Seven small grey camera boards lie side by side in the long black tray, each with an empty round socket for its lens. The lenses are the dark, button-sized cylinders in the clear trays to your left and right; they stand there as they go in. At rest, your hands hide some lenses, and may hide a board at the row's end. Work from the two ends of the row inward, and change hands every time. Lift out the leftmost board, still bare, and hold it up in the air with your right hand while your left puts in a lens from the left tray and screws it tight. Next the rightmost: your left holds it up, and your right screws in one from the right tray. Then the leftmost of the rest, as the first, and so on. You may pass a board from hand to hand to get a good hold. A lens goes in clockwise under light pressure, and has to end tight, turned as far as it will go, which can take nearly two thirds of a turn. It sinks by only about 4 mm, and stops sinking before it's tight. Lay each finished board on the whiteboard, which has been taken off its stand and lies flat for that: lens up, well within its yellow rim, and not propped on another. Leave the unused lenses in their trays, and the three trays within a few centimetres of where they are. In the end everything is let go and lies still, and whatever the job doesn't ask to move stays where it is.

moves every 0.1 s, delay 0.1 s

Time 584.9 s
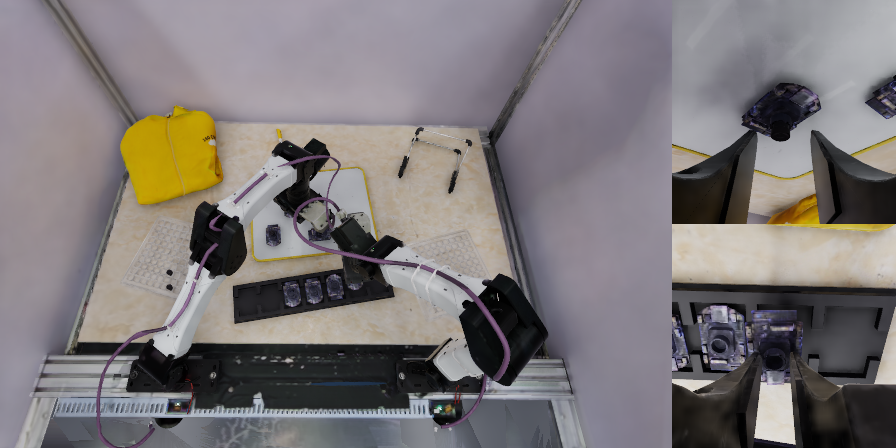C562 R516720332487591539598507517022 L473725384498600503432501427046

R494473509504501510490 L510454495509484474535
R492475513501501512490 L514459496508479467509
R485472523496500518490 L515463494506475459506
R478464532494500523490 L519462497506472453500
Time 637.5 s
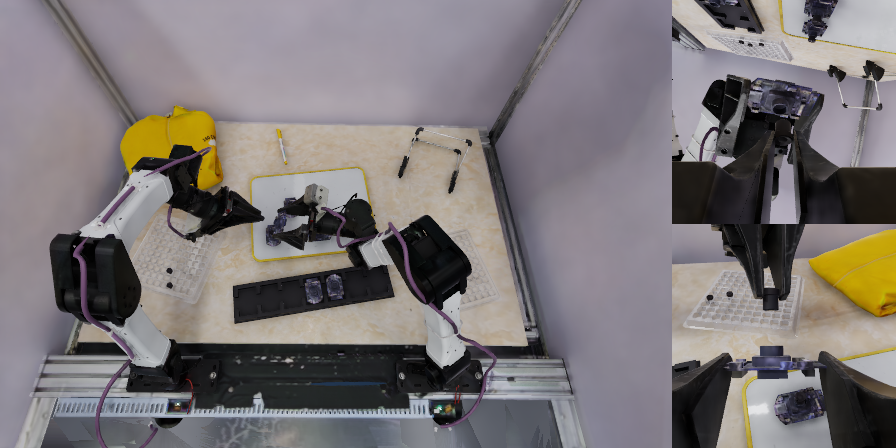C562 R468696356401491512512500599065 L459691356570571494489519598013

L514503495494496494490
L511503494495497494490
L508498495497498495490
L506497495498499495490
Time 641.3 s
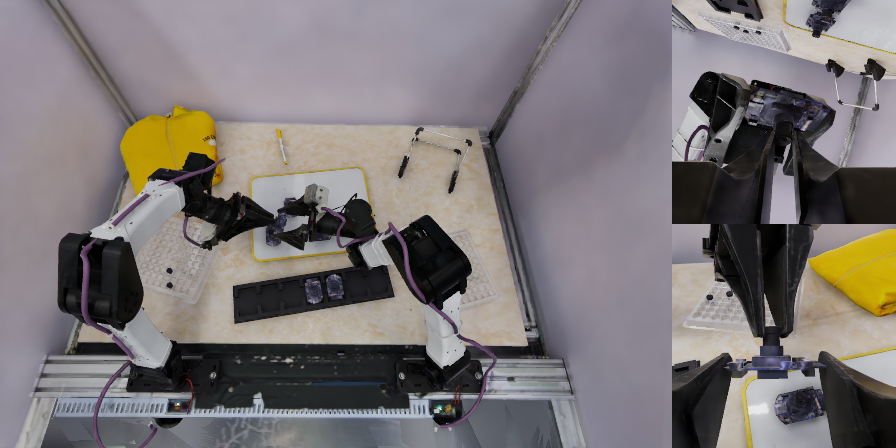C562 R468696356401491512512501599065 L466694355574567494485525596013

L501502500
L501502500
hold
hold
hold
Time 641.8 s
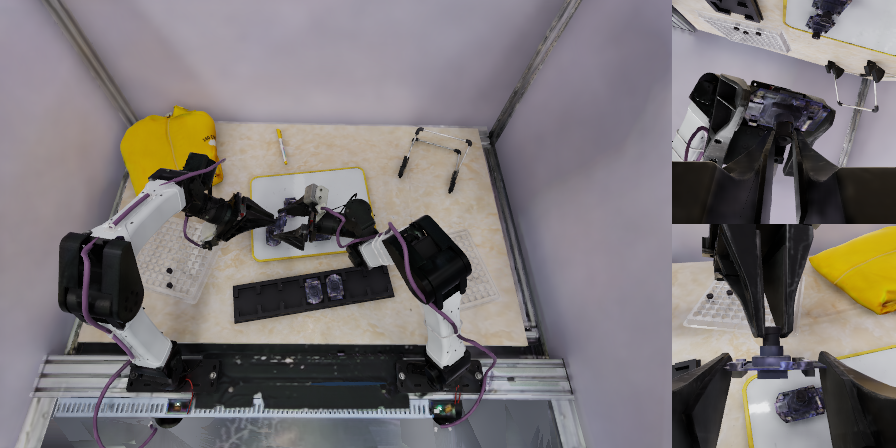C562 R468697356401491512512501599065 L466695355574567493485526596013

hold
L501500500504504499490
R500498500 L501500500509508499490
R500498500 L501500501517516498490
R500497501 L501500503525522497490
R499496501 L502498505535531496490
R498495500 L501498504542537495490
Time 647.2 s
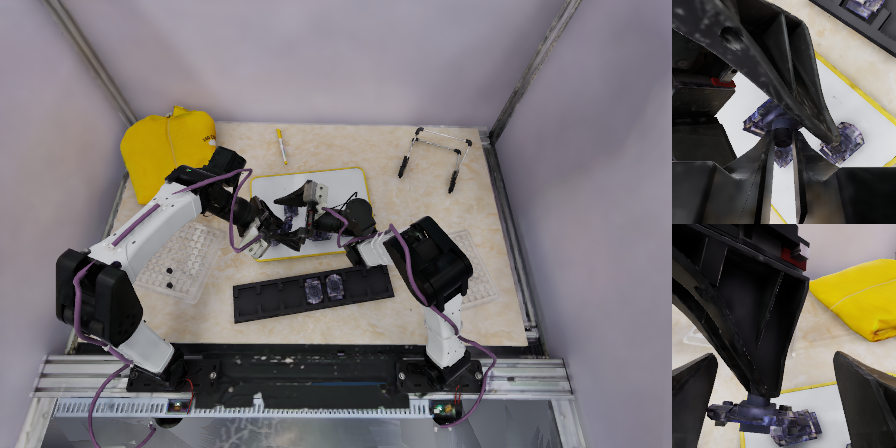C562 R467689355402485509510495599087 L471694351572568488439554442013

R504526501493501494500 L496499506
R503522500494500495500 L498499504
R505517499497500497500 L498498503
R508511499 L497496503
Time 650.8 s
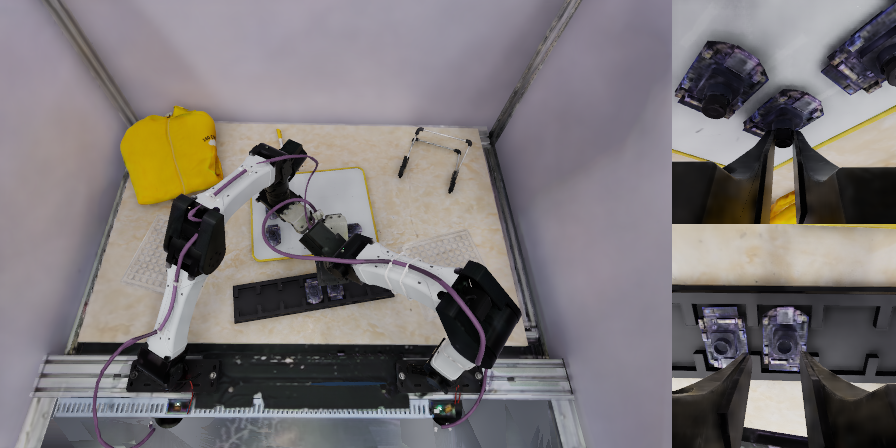C562 R503721330488592537599507515037 L461727383498600501433499425013

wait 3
R500503499
R501506499499500498500
R502512498498500497500
R503517497496501496500
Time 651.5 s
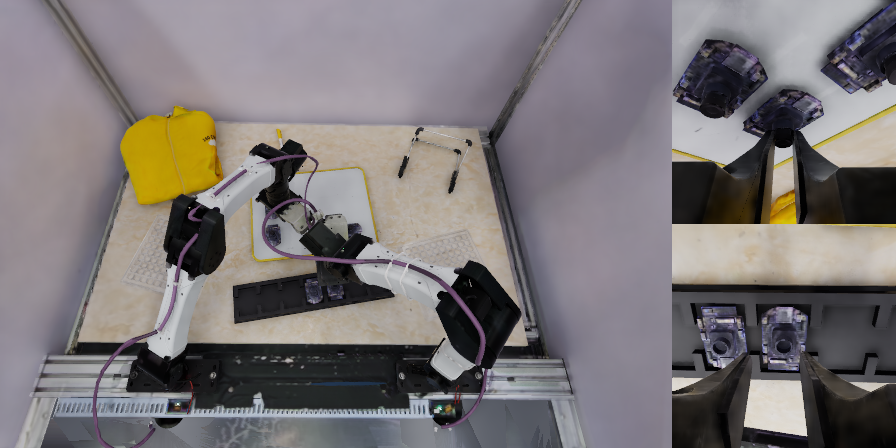C562 R503721330489592536599506515037 L461727383497600501433499425013

R503520496495501495500
R503521496495502495500
R503517496496501496500
R502513497497501497500
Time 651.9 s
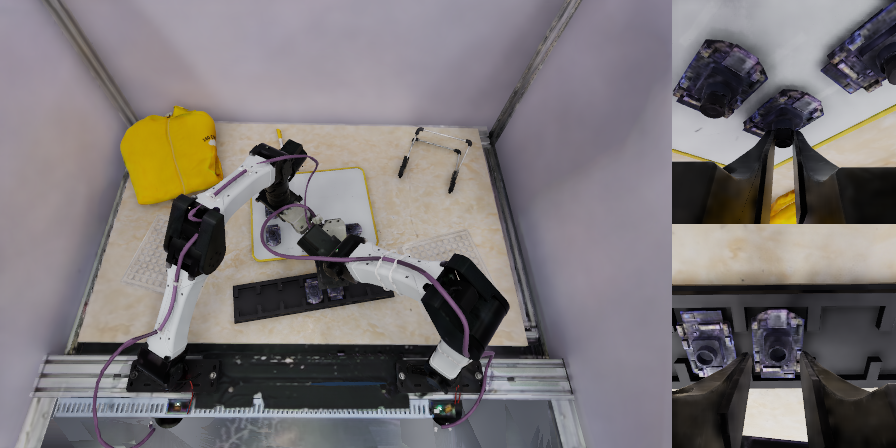C562 R504727329494595532599502514037 L461727383497600501433499425013

R501507499
R500504499
R500503500
hold
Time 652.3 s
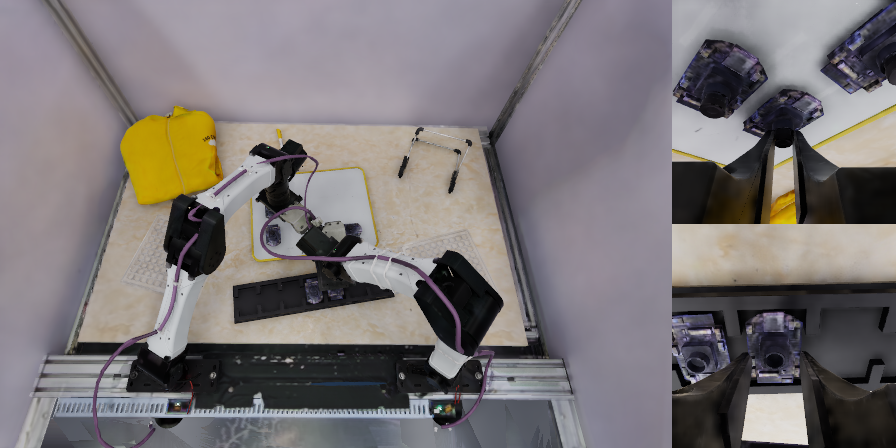C562 R504729328496595530599500514037 L461727383497600501433499425013

hold
hold
hold
hold
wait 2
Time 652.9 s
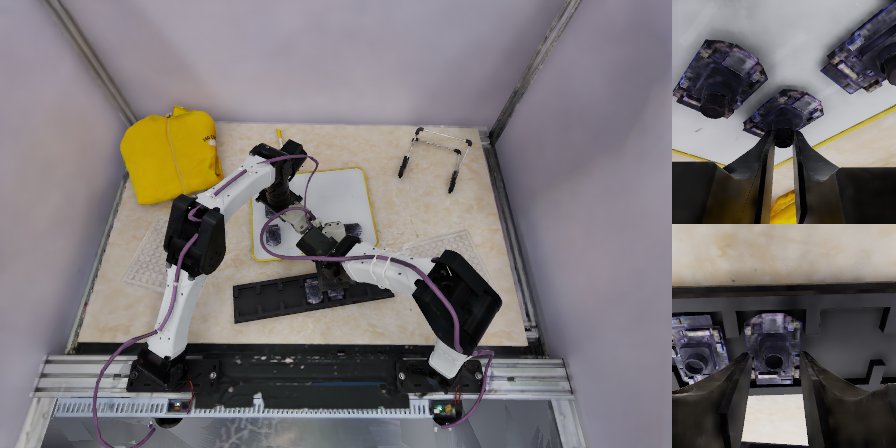C562 R504729328496595530599500513037 L461727383497600501433499425013

hold
R499499500500500500463 L500501499500500500528
R499500500500500500463 L500501499500500500528
R499500500500500500478 L500501499499500500525
R499499500500500500479 L499501496
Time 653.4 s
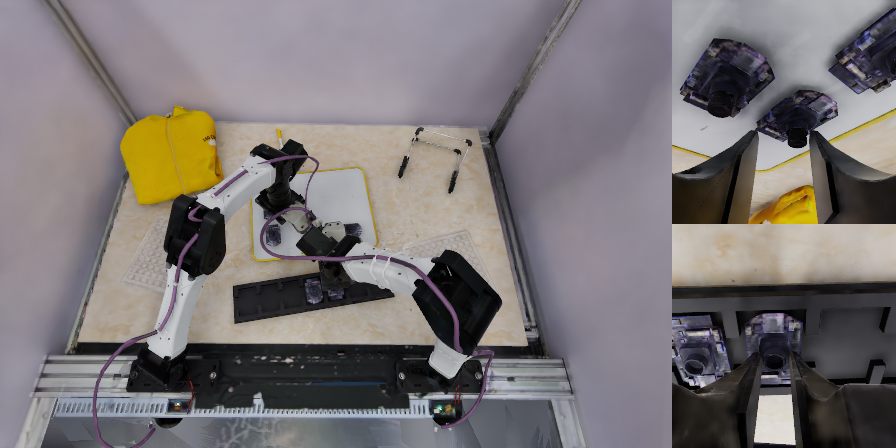C562 R504729328496595530599500513022 L461727384498600503433501426038

R499499500500500500479 L499501495
R499499500500500500479 L499500495
L499500495
L499500495
L500500497
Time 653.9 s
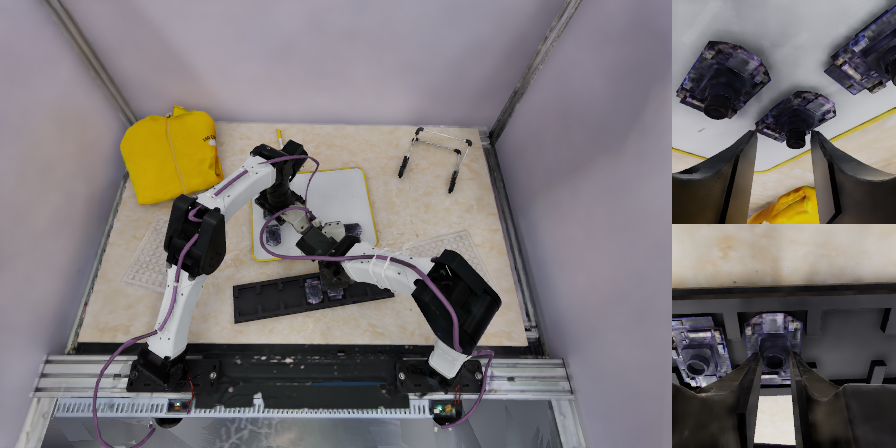C562 R504729328496595530599500513022 L461728382497600501433498426039

R500496500501500501490 L503492505503500498500
R500492501502500502490 L504485509506500497500
R498483502504500505490 L505476511508500496500
R497474504506500507490 L505468512510500495500
R495464505508500510490 L506459512512500494500
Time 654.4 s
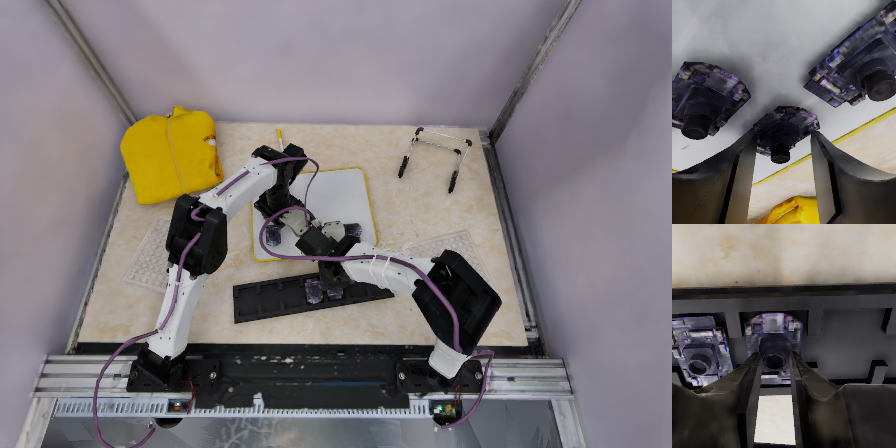C562 R504729328495595531599501513022 L460729380495600496433494426040

R495459506509500511490 L507451513514499492500
R496463505508500510490 L509447510515495487540
R497468504507500509490 L512449507515490482540
R498473508504500510490 L516456503513484475535
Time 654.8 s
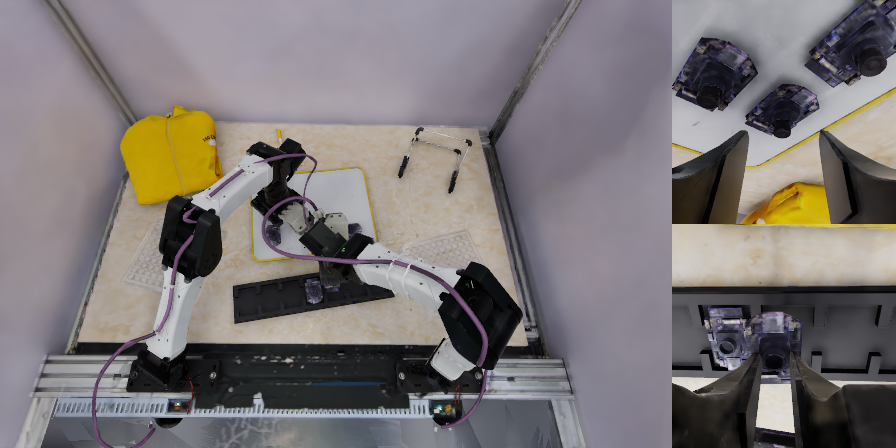C562 R502719330487591538599509513022 L461723380500600500434500425065

R497474513501500512490 L519461503513479468509
R496470523497500518490 L523463503511474460506
R494465533495499524490 L527461503511471454500
R491459539493497530490 L533455504509471447500
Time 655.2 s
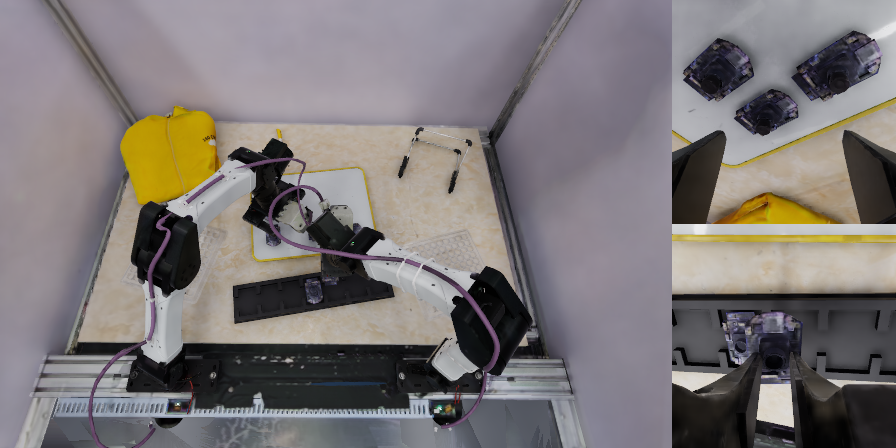C562 R502713335479590538598519510022 L462718373521598503451513414087

R487456540493494534490 L538451504508471442500
R483456539493492536490 L541448504506475438500
R480459537492490536490 L542445503504478436500
R480465531492490533490 L543442503502485436500
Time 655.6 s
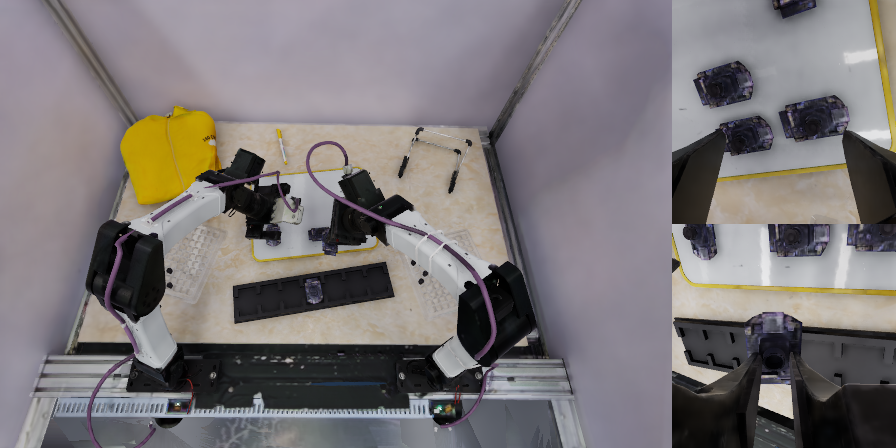C562 R502702349456583534589546503022 L467715365559580512489523403087

R481466527493490531490 L542438502501490436500
R484470517496491525490 L540435502502496440500
R487474510498492521490 L537433499502500443500
R489480503500493515490 L533432496503504448500
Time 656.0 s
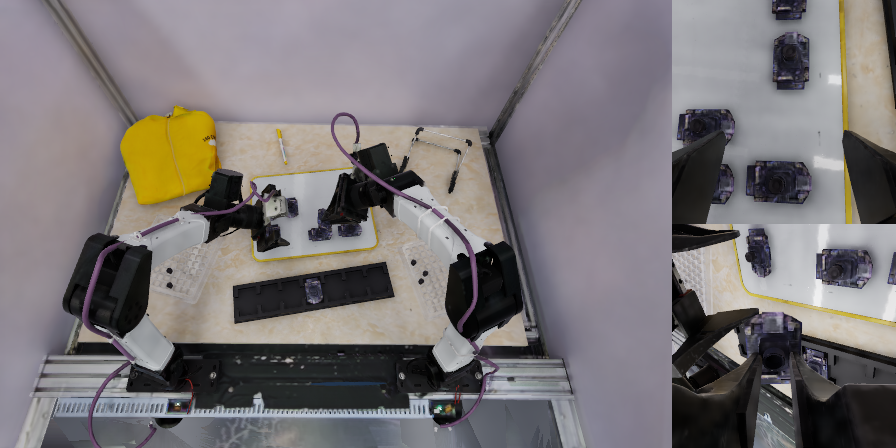C562 R499696359437573527576565500022 L475712361587546517514509401087

R492485501501495511490 L530433493504507452500
R493488501502496508490 L525440490503508458500
R495489502502497507490 L521449487502509463500
R496490502502497506490 L516454487503509470500
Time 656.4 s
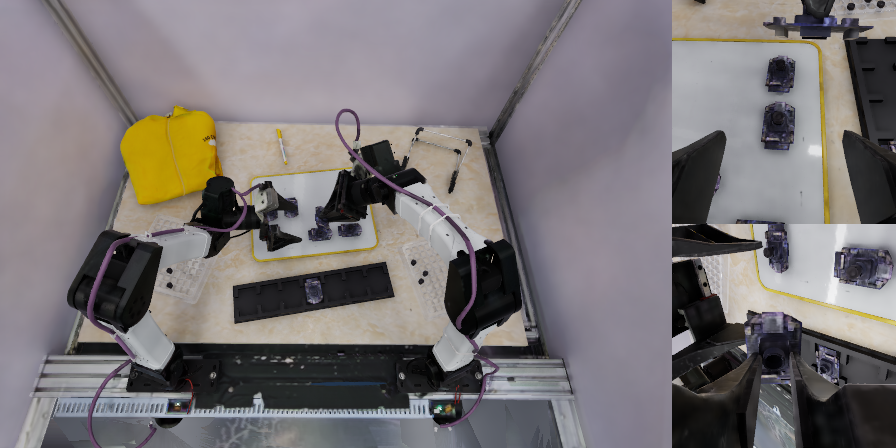C562 R498694359432569524572570501022 L482704359597516515516498401087

R496490503502497506490 L512455488506508475500
R496491502502497505490 L508458491509506482500
R497494502502498504490 L504463495511503488500
R499497502 L502468498512501492500
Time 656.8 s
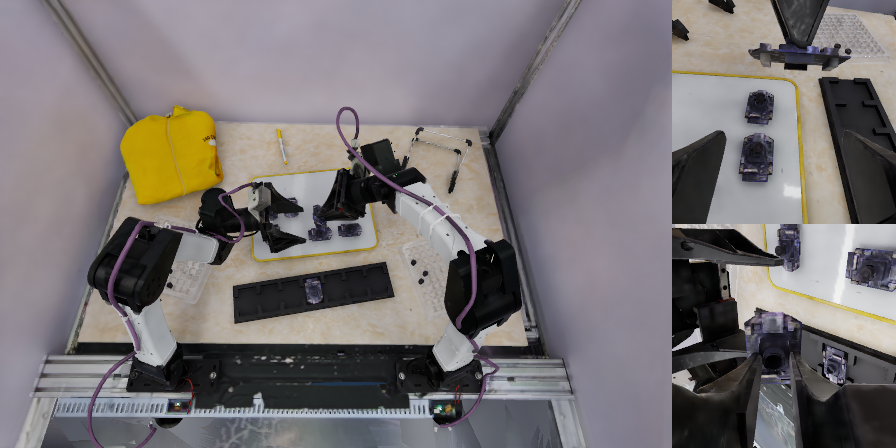C562 R496692359429566523569573503022 L485700357600499510510489401087

L501474499510500494500
L501478500510499495500
R501502499 L500479500509499495500
R501502499 L500481501509499496500
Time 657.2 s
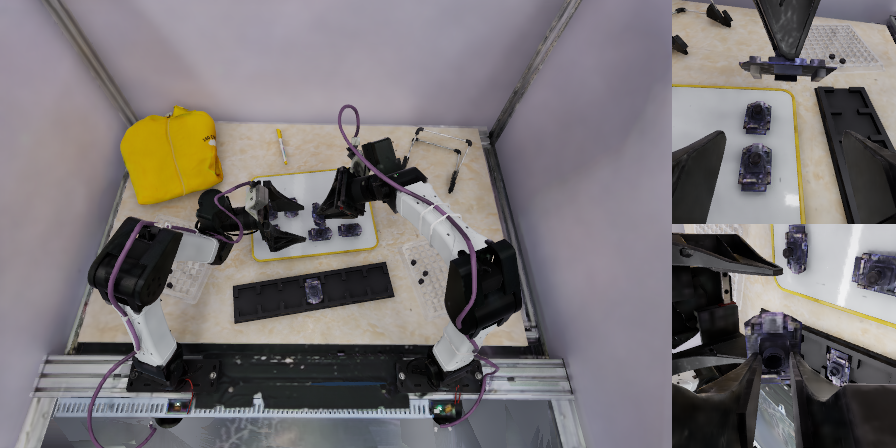C562 R496691359427564523567574504022 L485697356600496508508491401087

R501502499 L500483501508499496500
R501502499 L500486501507499497500
R501502499 L500489501505499498500
R501502499 L500493500503499499500
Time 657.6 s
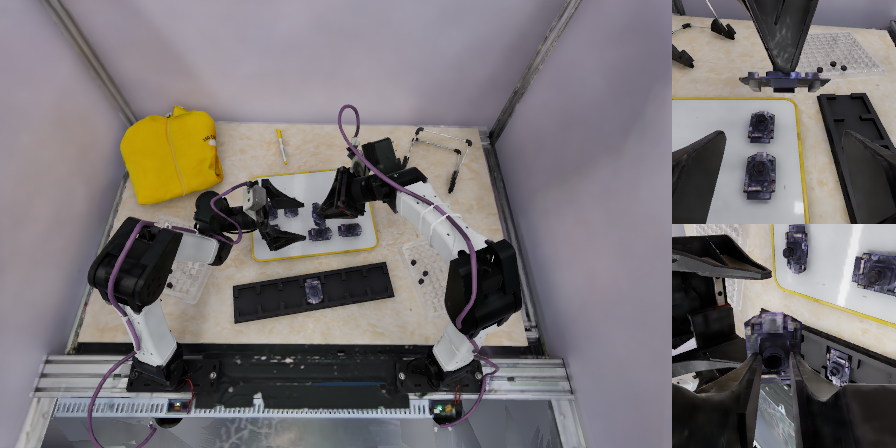C562 R496691359427564523567574504022 L485694356599492508508496400087

R501502499 L500496501
R501502499
R501502499 L500502502
R501502499 L500503502
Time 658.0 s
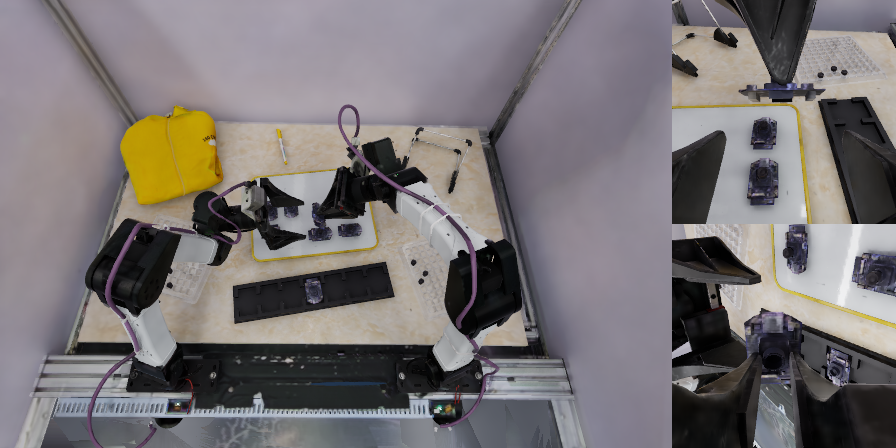C562 R496691359427564523567574504022 L485692356599491508508499400087

R501502499 L500503502
R501502499 L500503502
R501502499 L500503501
R501502499 L500503501
R501502499 L500503500
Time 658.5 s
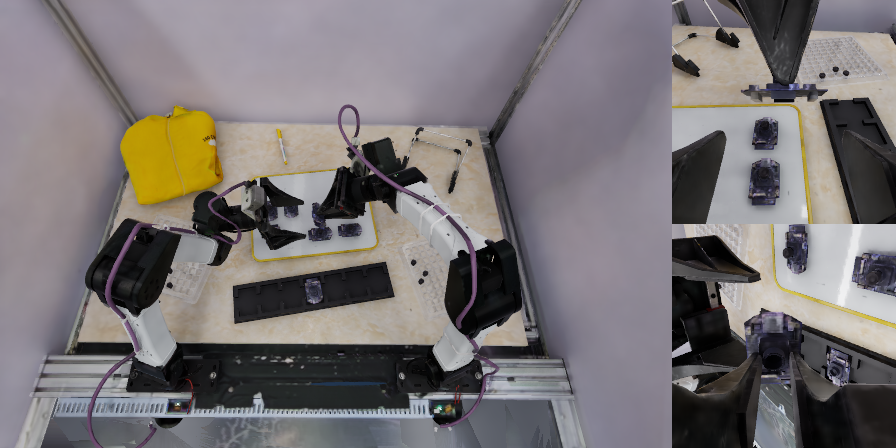C562 R496691359427564523567574504022 L485692356599491509508499400087

R501502499 L500503500
R501502499 L500503500
L500502500
hold
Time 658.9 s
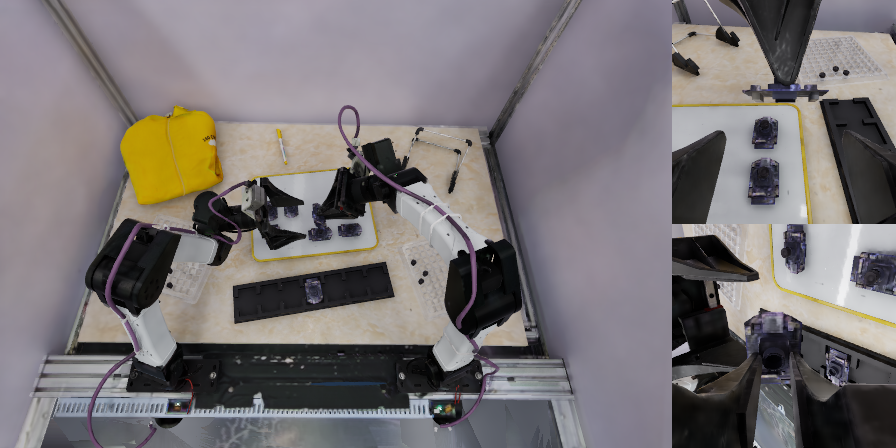C562 R496691359427565523567574504022 L485693356599491509509498400087

hold
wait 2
L507500501
L513499501500501499500
L525498502
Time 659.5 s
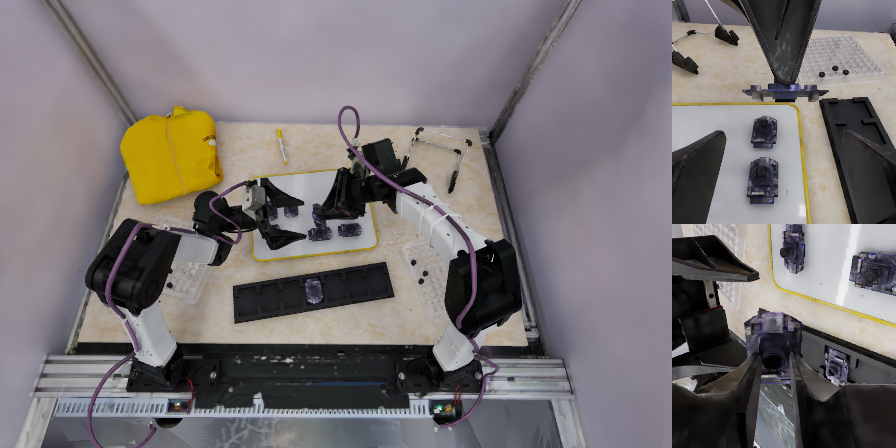C562 R496692359428565523567574504022 L486693356599492509508497400087

L533496505500500497500
L532495509500499497500
L527495512500498497500
L515495512500498498500
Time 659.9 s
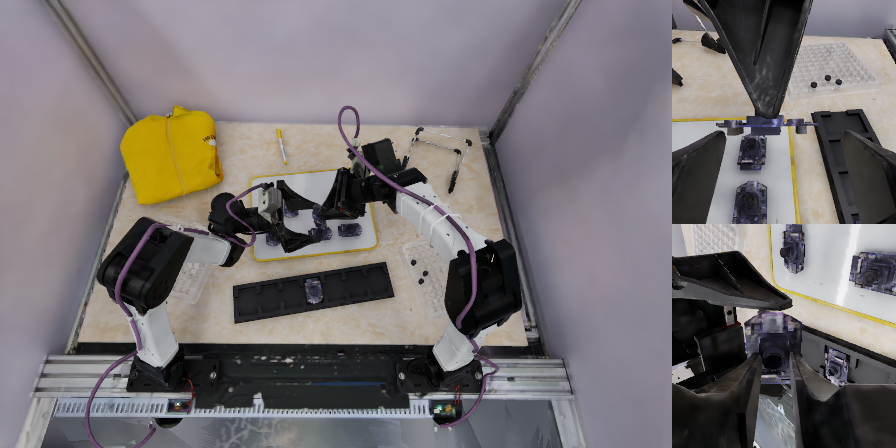C562 R496692359428565523567574504022 L495693354599491506506497400087

L508495511
L503496510
L503497507
L503497507
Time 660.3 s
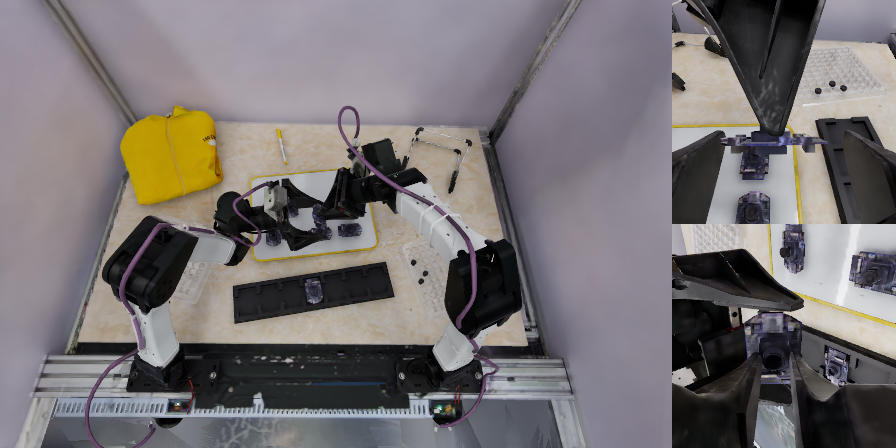C562 R496692359428565523567574504022 L497692356599490507507497400087

L502498506
L501499503
hold
hold
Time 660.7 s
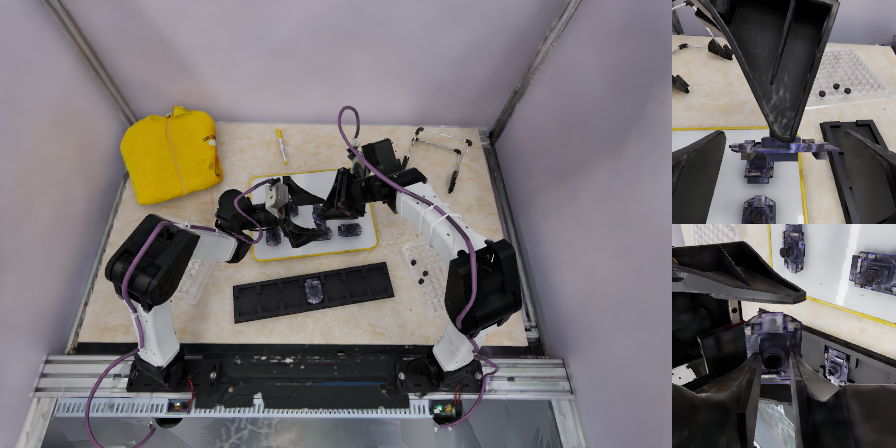C562 R496692359428565523567574504022 L498692357599489508507497400087

hold
hold
L500499500501500500460
L500499500501500500460
